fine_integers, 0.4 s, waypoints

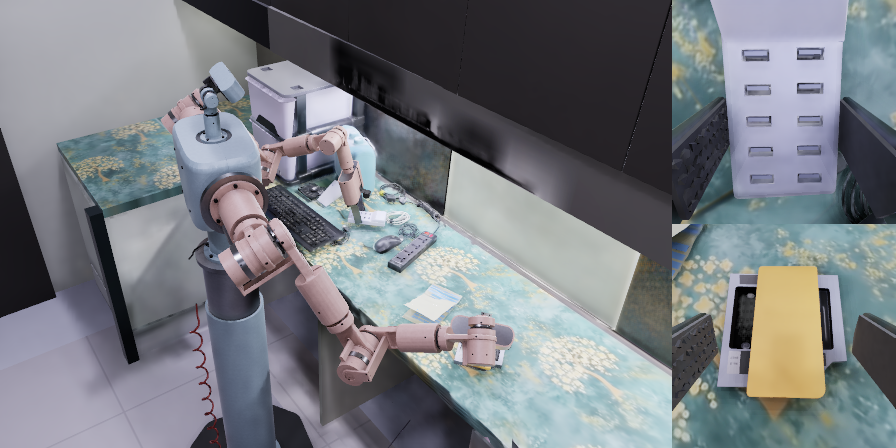R 561 -482 89, 43 47 -77, 74 -67 1, 81. L 531 254 45, 20 -13 -97, -56 -83 -1, 59. Camera -258 -1453 1292, 31 76 -56, 93 -38 0
56148,-48192,8857,-24844,-11134,-9095,8134,53092,25434,4530,29210,-9026,3597,5856

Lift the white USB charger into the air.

55915,-48232,8384,-24932,-11062,-8959,8162,53285,21858,10112,29113,-8838,3704,4688
